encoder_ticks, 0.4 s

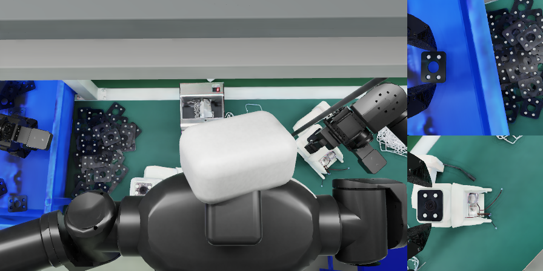R joints -10 -67 23 -127 56 -88 64, 217 -293 118, 3 2 -100, -64 77 -1, 61. L joints 112 70 80 -112 -12 -8 -54, 218 535 123, 0 0 -100, -97 26 0, 53. Camera 43 42 1270, 16 0 -99, -1 -100 0
1937,1285,2306,605,2683,1052,2778,61,3322,2840,2961,772,1914,1956,1437,53

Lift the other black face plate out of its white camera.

1932,1276,2314,598,2697,1062,2759,44,3322,2841,2961,774,1912,1953,1437,68
